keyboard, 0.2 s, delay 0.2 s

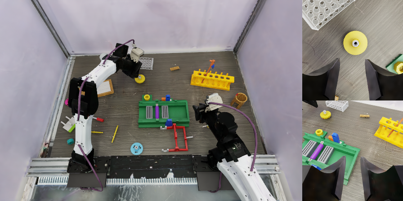R 191 749 397, -35 18 92, 94 -1 35, 28. L -126 851 678, 44 76 48, 73 1 -68, 48. Camera 950, -3 87 50, 100 3 0

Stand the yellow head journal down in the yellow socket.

L> d5 f16 w4 k1
